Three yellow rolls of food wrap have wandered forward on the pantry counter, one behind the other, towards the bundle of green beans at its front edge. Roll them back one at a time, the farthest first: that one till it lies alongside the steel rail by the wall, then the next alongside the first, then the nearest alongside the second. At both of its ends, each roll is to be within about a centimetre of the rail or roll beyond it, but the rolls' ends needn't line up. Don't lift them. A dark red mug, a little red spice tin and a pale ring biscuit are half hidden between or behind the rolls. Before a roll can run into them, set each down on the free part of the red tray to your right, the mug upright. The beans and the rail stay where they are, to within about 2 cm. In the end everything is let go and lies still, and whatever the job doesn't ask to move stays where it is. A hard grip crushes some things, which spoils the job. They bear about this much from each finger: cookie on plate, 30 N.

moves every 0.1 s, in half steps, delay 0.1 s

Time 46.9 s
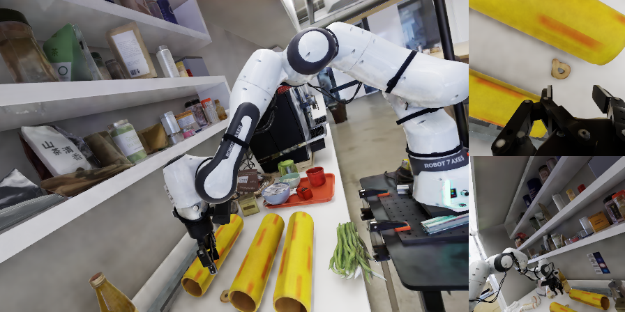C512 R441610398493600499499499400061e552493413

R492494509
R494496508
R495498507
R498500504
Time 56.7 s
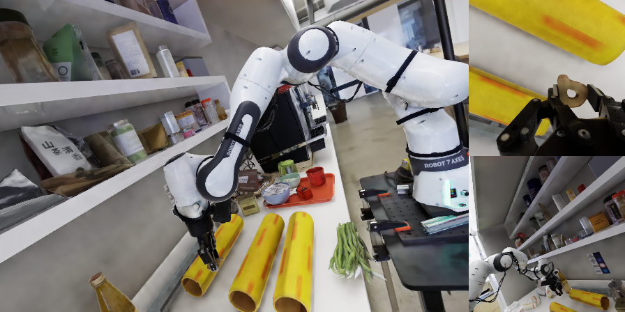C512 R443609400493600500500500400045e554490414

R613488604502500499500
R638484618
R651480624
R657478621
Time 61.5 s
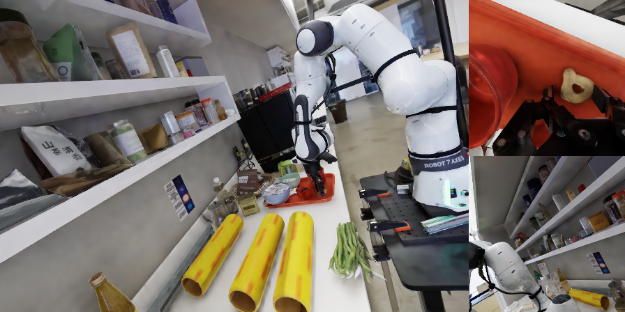C512 R557638504500600501495501400058e589477455

R502496499
R502496499
R502496499
R502496499
R502496499
R502496499
R502496499
R502496499
R502496499
R502496499
R503498497
R502498496
R503500495
R503500495
R502500496
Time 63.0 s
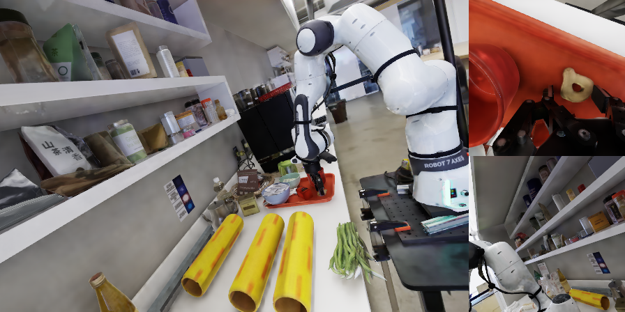C512 R557638505500600502495502400058e590477455

hold
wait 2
R502470496
R505442493
R506406492
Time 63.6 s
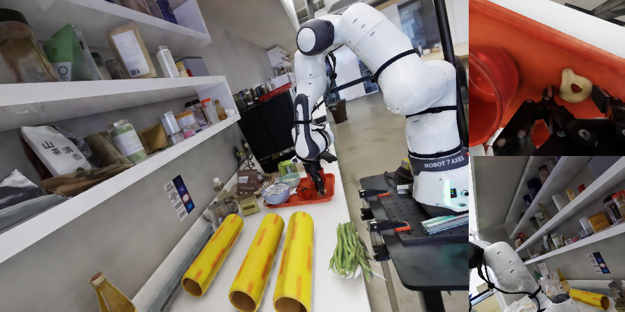C512 R557636505499600502495502400058e591475452

R505380490
R505364490
R505358490
R487358488497502500500
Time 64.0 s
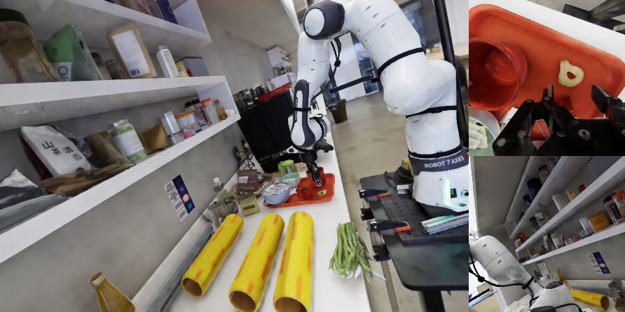C512 R557619505499600502495502400058e598467443

R466362485498504501500
R412396480499512508460
R367428477500518513460
R329464478502524514460
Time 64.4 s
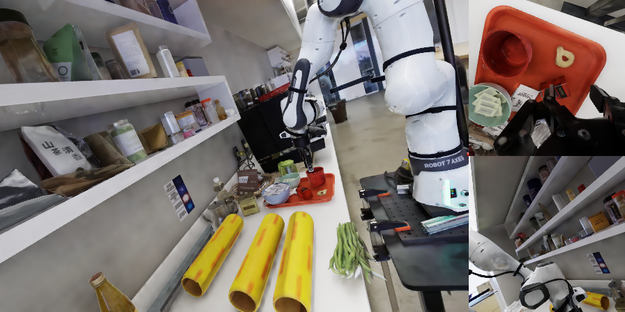C512 R548601503495600503492503400044e603461432

R308490482500526516460
R299506490500528516467
R294516500502528517476
R290524506502528517486
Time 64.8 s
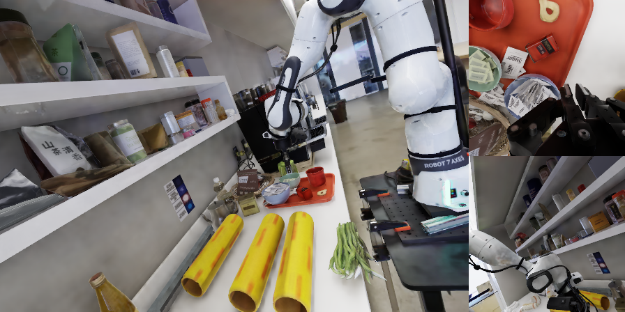C512 R522596498487599506481503402005e598462431

R287526509503528519500
R284526509503530519500
R284526509503530519500
R289536509504526517500
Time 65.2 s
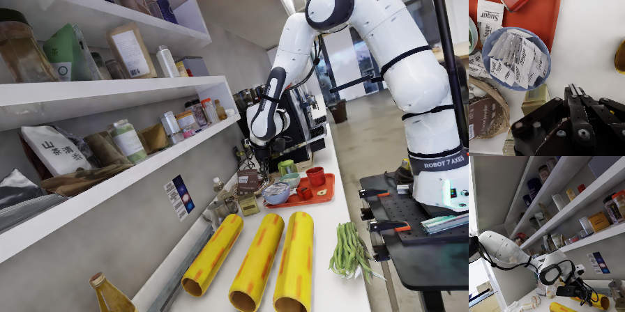C512 R494596495478597509469501405000e586468435

R296544514505524515500
R316564518506518510500
R331580521505516506500
R365584524505510503500
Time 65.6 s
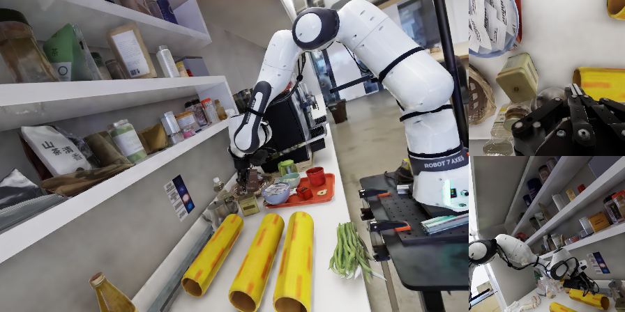C512 R468600493472595511460499408000e573477438

R392580527504508502500
R430560529506506500500
R455542528504504499500
R474526525506504498500
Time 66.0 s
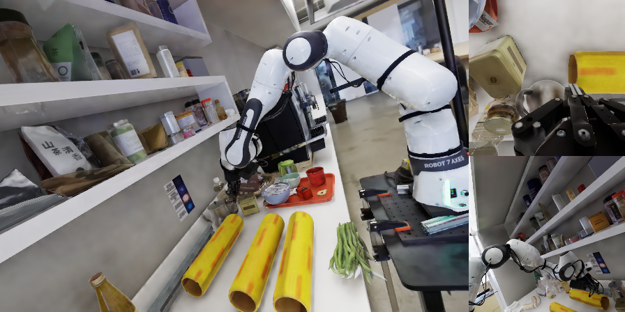C512 R457607493471595511459498409000e564486440

R483520520504504499500
R487518516504504499500
R489520515
R491520511
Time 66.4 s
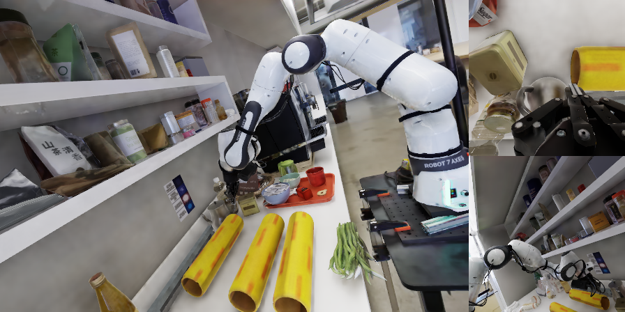C512 R456608495471595513458500409000e563488440

R492516509
R494510505
R497502503
hold
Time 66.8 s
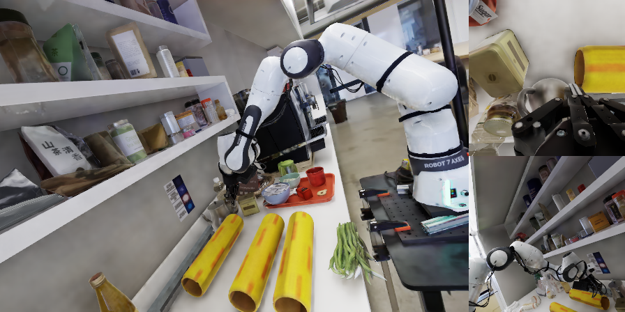C512 R455610496472595514457501410000e562490441

R502494499
R502496499
R503496497
R503496497
R503496497
R503496497
R503496497
R504496499
R504498499
R504498499
R506498498
R506500498
R506500498
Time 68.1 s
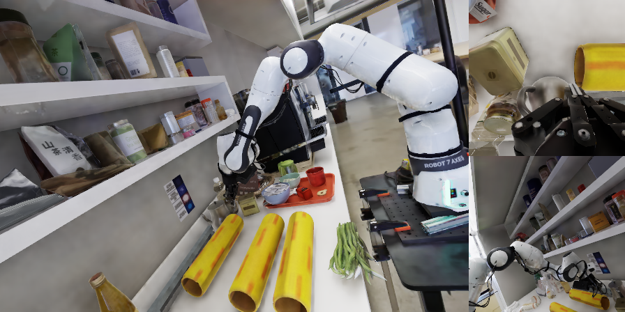C512 R454610496472595514457501410000e561490441

R506500498
R503500497
hold
hold
hold
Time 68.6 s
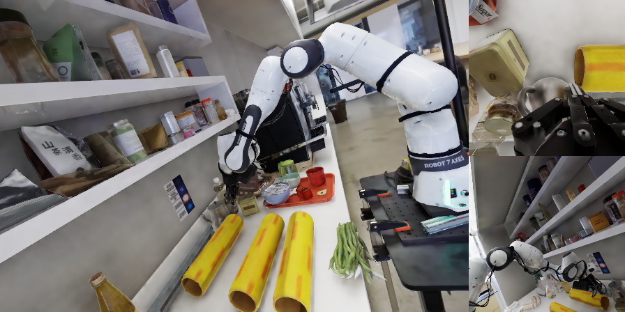C512 R455610496472595514457501410000e562490441

hold
R493522504
R487544509
R479566513
R470584518500502500500
R462576511
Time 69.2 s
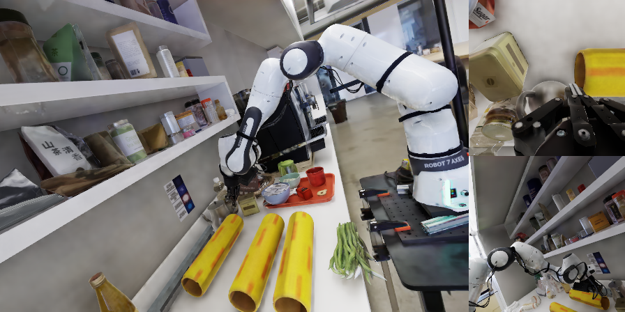C512 R456615495473595514457501410000e560492441

R456562504
R457540492
R457522484
R462514480
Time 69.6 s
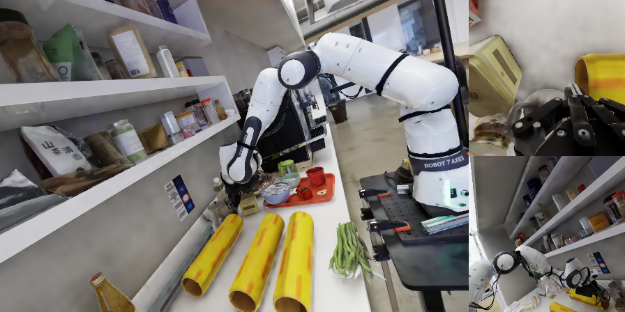C512 R453621494473595513457500410000e557497442

R465510480
R464510473
R461510467
R461510467
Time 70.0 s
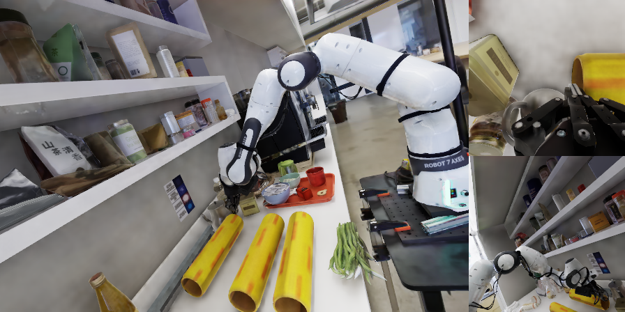C512 R452621493473595515456501410000e556497440

R464512470
R474512488
R484514506
R490512519
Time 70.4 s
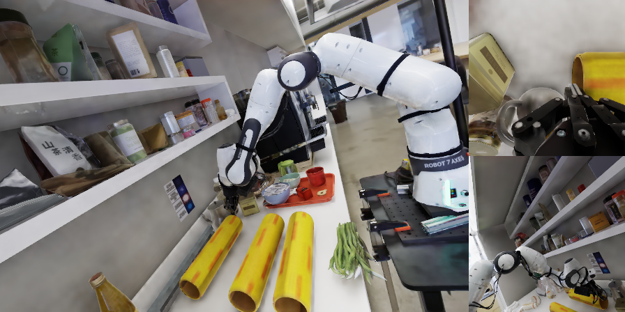C512 R451621492473595515456501410000e556497440

R498512531
R510486523
R518460511
R527434485
R537414460
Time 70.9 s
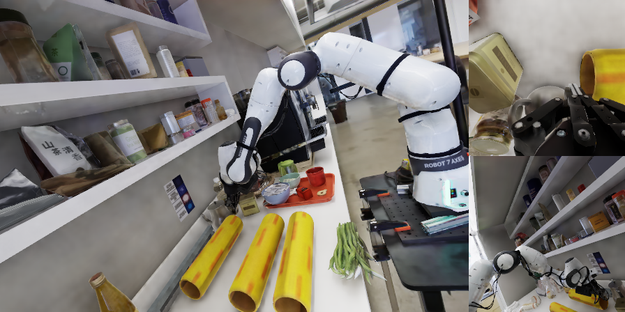C512 R453618495472595516454502411000e558494440

R540428421497496497500
R540448392496496495500
R533478366495496494500
R528498357496498493500
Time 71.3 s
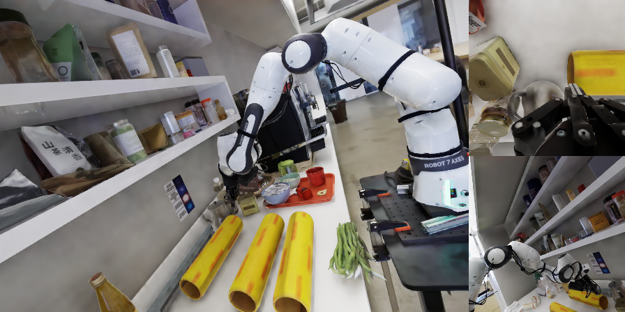C512 R456608483472595514456500410000e562485434

R525506363498500494500
R521508371
R518506398
R516504423
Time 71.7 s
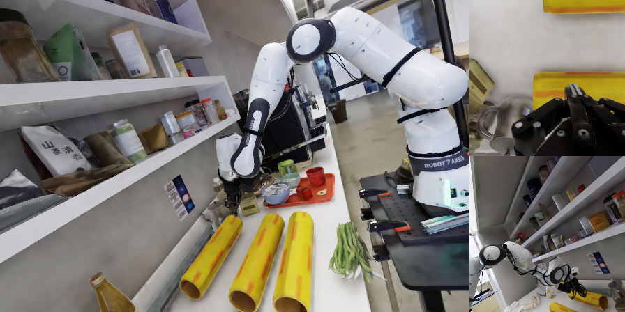C512 R459610462474596512457500410000e564481426

R510500460
R507498486
R503496503
R499496508
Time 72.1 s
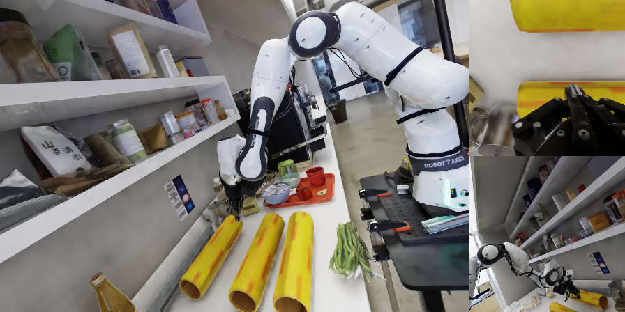C512 R461610456475596512456500410000e564479423

R497496505
R496498501
R496498501
R496500501
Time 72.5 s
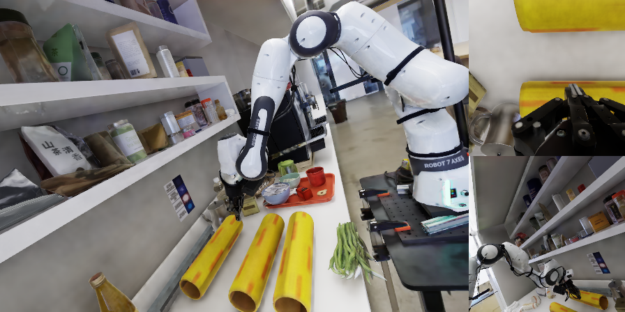C512 R461610457475596513456501410000e565479423

R496500501
R496500501
hold
hold
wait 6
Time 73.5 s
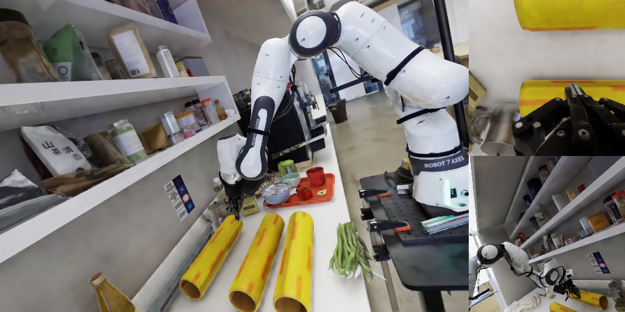C512 R460609457474596513456501410000e564480423

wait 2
R494524505
R488544513500500497500
R482566518
R476580521
R472586519
R470586518
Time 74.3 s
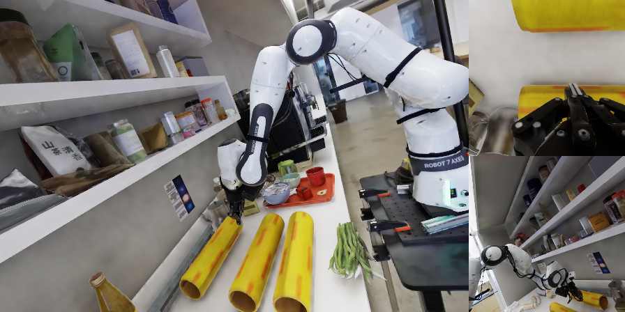C512 R459618459476596513456502410000e560484424

R467584517
R467580517
R469572516
R472564513
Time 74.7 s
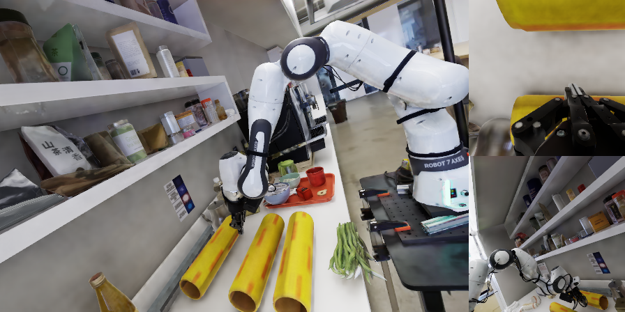C512 R456629460477596514456502410000e554492425

R463544518498498504500
R451526523498494504500
R438512529497492503500
R431506533497488503500
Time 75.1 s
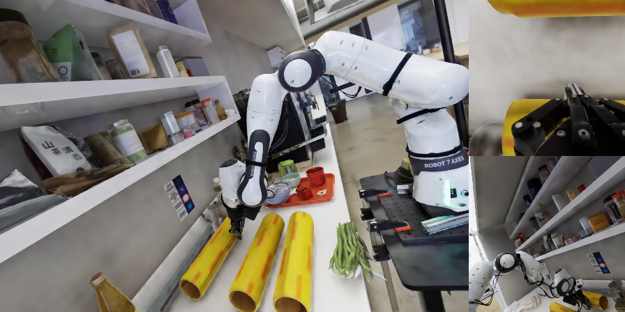C512 R451633463475596514457502410000e550499427

R428506536496486501500
R423506537497486500500
R431510533496486498500
R440512528496488498500
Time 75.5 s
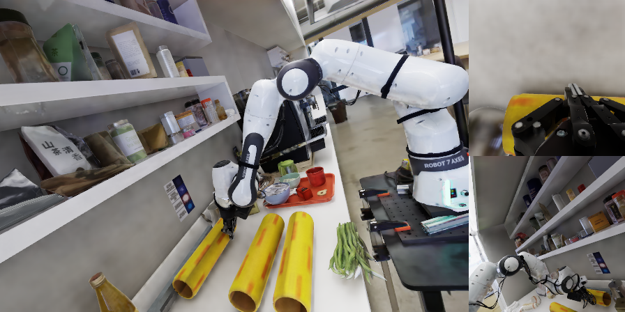C512 R442632468474596514461503408000e549504431

R449514520496490498500
R450510519496492501500
R456508516496494501500
R459506514496494501500
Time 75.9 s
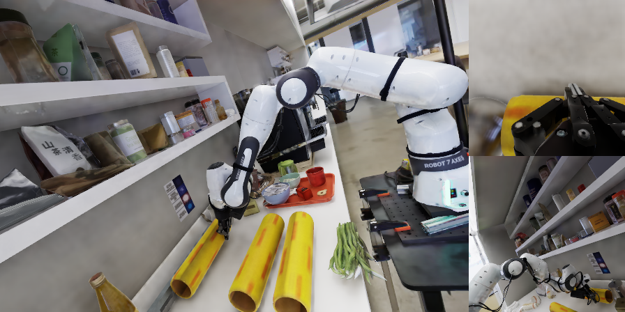C512 R438633470475596513464503407000e547509432

R467504510496496501500
R471500509497496503500
R471500509497496505500
R472500508497496505500
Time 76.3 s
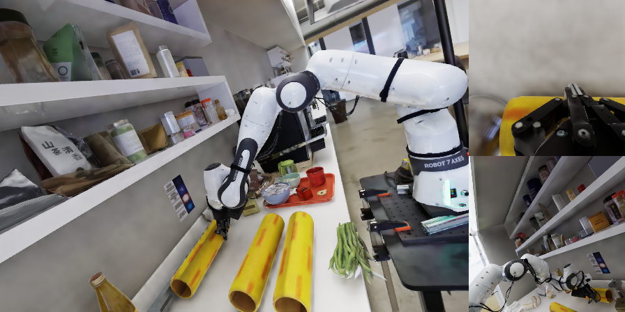C512 R437634471477597512464503407000e547511433

R491500502497496505500
R509500495497496505500
R525480489497496505500
R539458485497496505500
R550420481495496504500
R559388476
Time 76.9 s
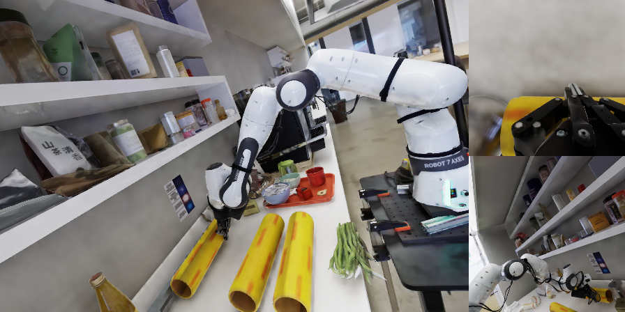C512 R438632470475596513464503407000e548507432

R566366470
R574360463496496498500
R593384431495496494500
R608412402494496490500
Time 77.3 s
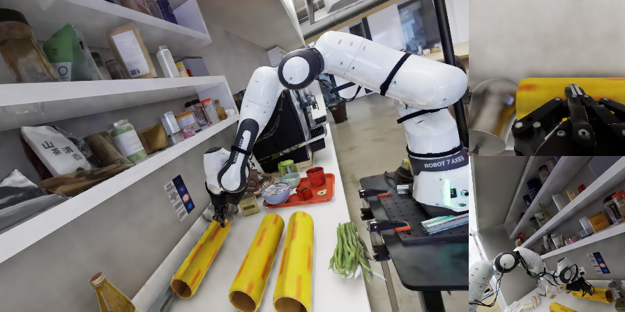C512 R442613468472595513464502407000e555493430

R618450367492498488500
R622478348492500488500
R623496339494502487500
R618502343495504488500
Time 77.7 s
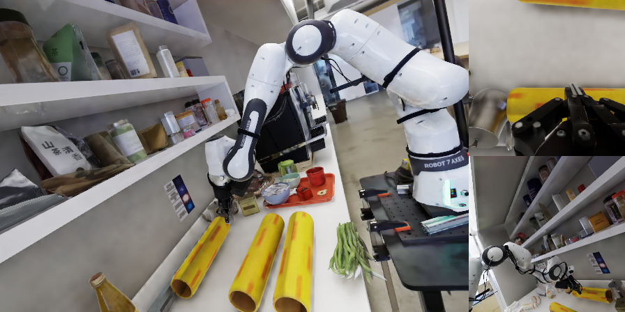C512 R454608449477597510465501406000e563481423

R615500351495504491500
R612498360496504493500
R610496364496504493500
R608494365498504494500
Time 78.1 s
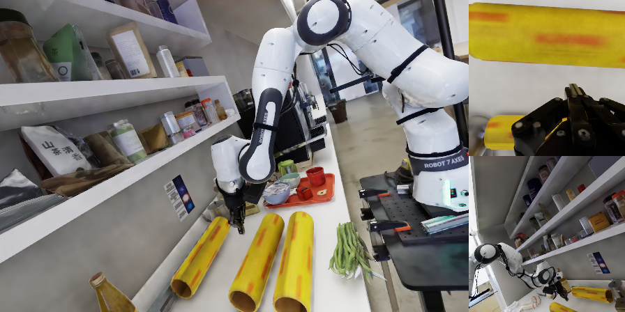C512 R467610426483598508463501407000e568474414

R604494366498504494500
R600494367498504494500
R585494393
R571494420497502497500
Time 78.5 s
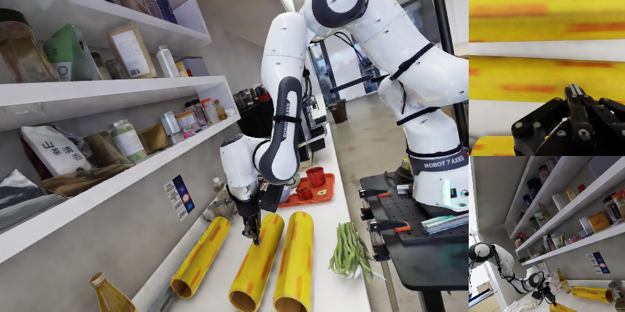C512 R479611404487599507462502408000e573470407

R550492460
R532490488
R521490503
R517492504
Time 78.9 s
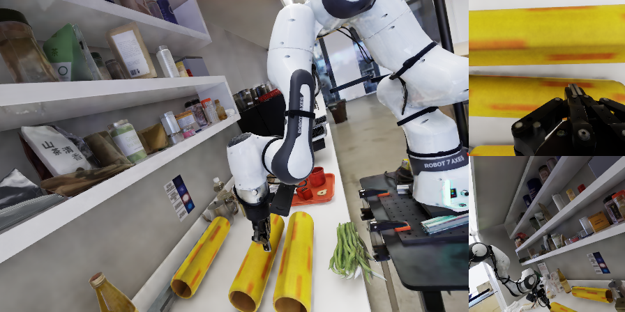C512 R483610399488599507461502408000e576468405

R515494503
R515494503
R513494502
R508494501
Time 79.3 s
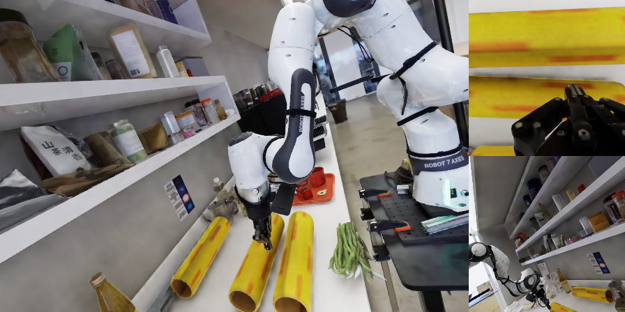C512 R484610399488599507461502408000e577468405

R504496502
hold
hold
R497502497
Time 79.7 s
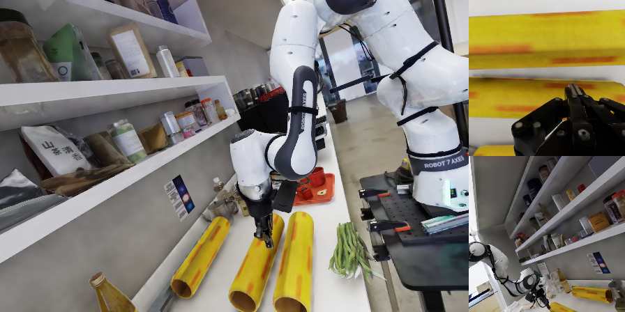C512 R485609400487599507461501408000e578467405

R497502497
R497502497
R497502497
R497502497
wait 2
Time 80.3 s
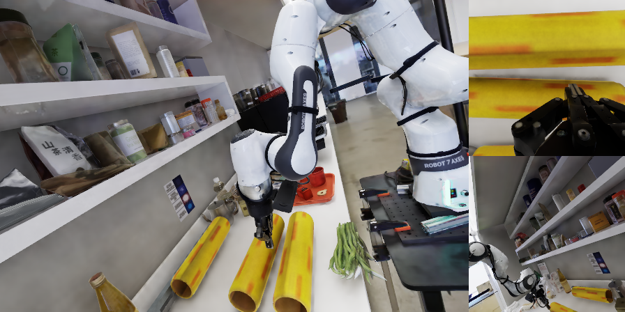C512 R485609399487599506461501408000e577468405

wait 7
R493524504
R488546508
R485562507
R484570509
R482568507
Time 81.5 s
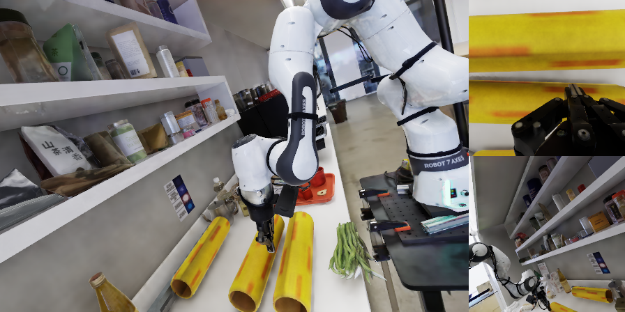C512 R485616400487599506461501408000e573470405

R481564508
R481560508
R482558510
R482556510
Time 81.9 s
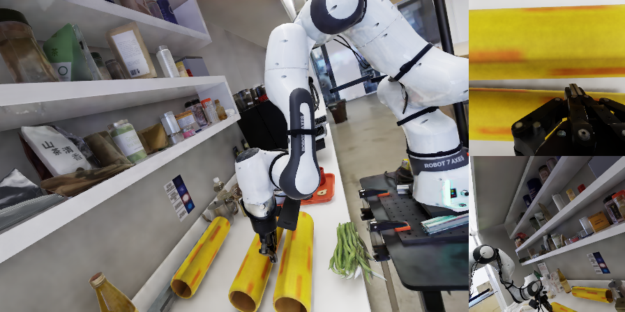C512 R484625400488599505462500407000e567475405

R484552511
R467536517
R453520525
R436508533
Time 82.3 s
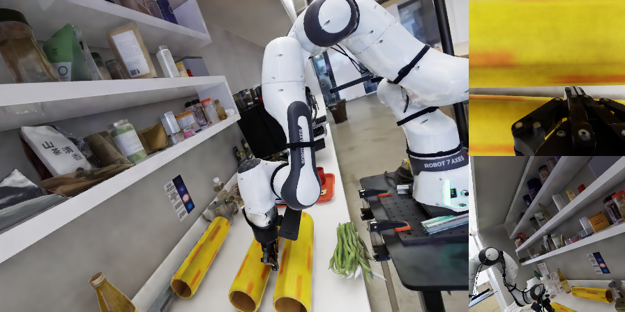C512 R481631400488599505462500408000e562480405

R427504541
R426502558
R434506567
R446508575
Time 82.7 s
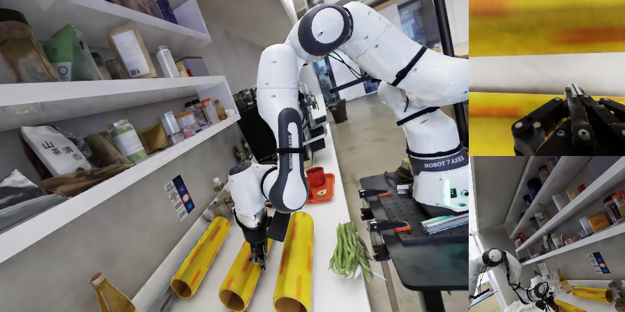C512 R471630407485599506461500408000e559483408

R457510576
R464510575
R467508573
R467506573
